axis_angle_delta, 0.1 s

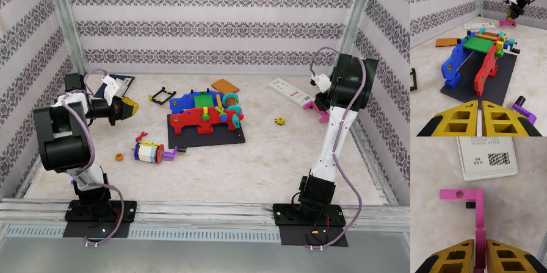R 454 -437 59, 50 10 -86, 48 -86 18, 8. L 267 225 188, 49 -82 -30, -86 -51 0, 0. Camera -534 -14 820, 73 2 -69, 2 -100 0

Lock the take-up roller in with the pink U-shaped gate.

right position: -0.9 4.0 3.6; rotation: 0.31 -0.13 -0.94 3.1; gripper: 0.0
left position: 0.0 0.0 0.0
